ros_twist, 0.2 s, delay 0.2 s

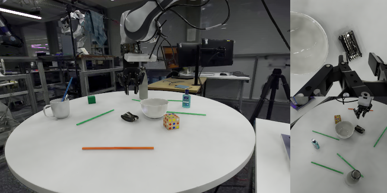R 658 94 152, 0 2 -100, 40 91 2, 40. Camera 199 598 299, 58 -77 -24, -80 -60 -2

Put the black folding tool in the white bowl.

twist: {linear: {x: -0.014, y: -0.001, z: -0.078}, angular: {x: 0.02, y: 0.00, z: 0.35}}
gripper: {position: 0.066}
